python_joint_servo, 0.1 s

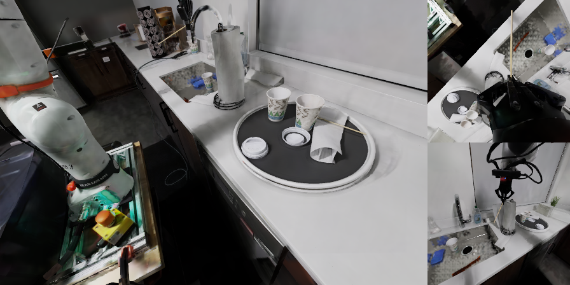R joints 31 11 4 -87 3 100 71, 516 364 345, -3 7 -100, 61 79 4, 4. Camera 266 -511 477, 20 71 -68, 90 -41 -15
arm.servo_j([0.533, 0.198, 0.065, -1.516, 0.053, 1.743, 1.234])
arm.gripper.move(0.004)

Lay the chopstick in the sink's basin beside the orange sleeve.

arm.servo_j([0.556, 0.251, 0.084, -1.537, 0.124, 1.843, 1.358])
arm.gripper.move(0.000)
